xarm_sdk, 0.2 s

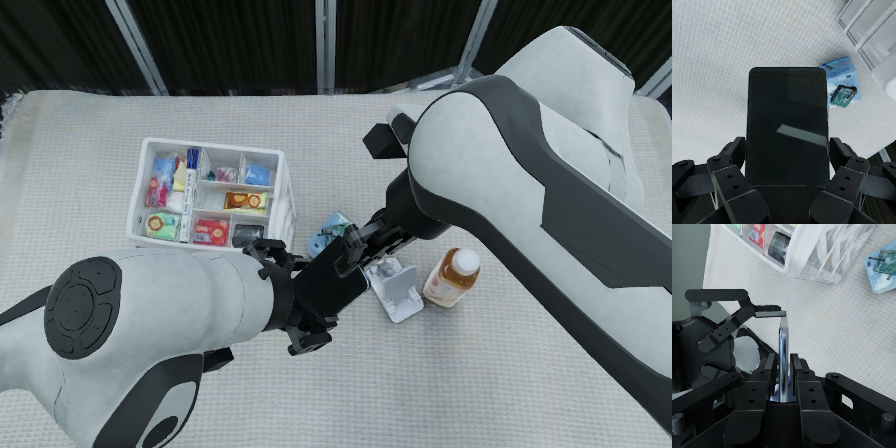R 343 -23 322, -30 52 -80, 40 -69 -61, 14. L 316 24 266, 26 -45 -86, 86 50 0, 74. Camera 173 -5 884, 36 1 -93, 6 -100 1
right.set_servo_cartesian([343.2, -22.8, 321.8, -142.7, -0.1, 30.3])
right.set_gripper_position(137)
left.set_servo_cartesian([315.6, 23.7, 266.1, -179.8, 31.1, 120.4])
left.set_gripper_position(738)

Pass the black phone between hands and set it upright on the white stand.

right.set_servo_cartesian([343.4, -22.9, 321.9, -142.6, -0.1, 30.2])
right.set_gripper_position(2)
left.set_gripper_position(338)
